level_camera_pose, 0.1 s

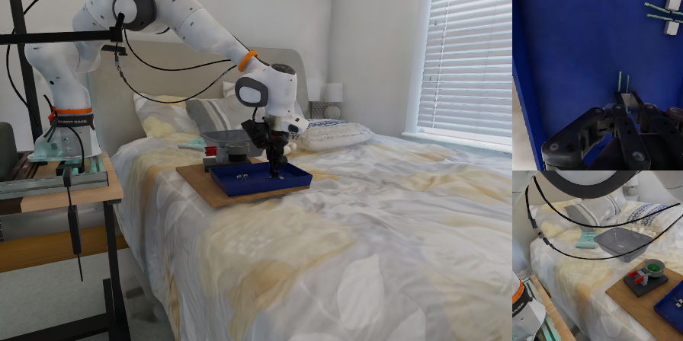R 59 287 1071, -5 95 29, -33 -29 90, 15. Camera 344, 0 25 97, 100 0 0
R515572518495595529467471590015

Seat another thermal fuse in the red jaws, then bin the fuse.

R510560519494596527459473587000
